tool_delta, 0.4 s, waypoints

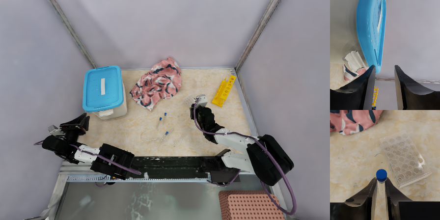R 143 746 423, -22 32 92, 97 5 22, 11. L -446 644 323, -5 7 100, 1 -100 7, 28. Camera 859, -3 87 48, 100 3 0

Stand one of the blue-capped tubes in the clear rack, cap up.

R532510502502518494489 L500500500500500500501
